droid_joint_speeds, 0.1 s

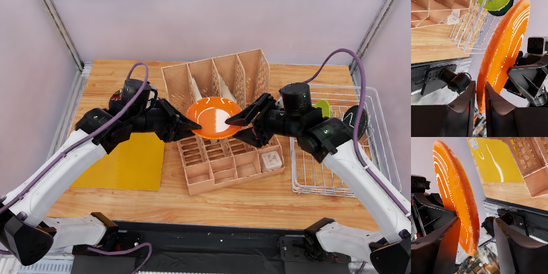R joints 31 65 67 -35 -20 78, 240 -60 306, 50 69 -52, -32 -41 -85, 42. L joints -33 68 70 -39 20 -82, 233 44 306, 43 -70 -57, 40 -42 82, 7. Camera -189 -7 953, 52 3 -85, 3 -100 -2

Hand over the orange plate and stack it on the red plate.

[-0.05, -0.07, 0.03, -0.11, -0.04, -0.03, 0.51, 0.00, 0.00, 0.00, 0.00, 0.00, 0.00, 1.00]
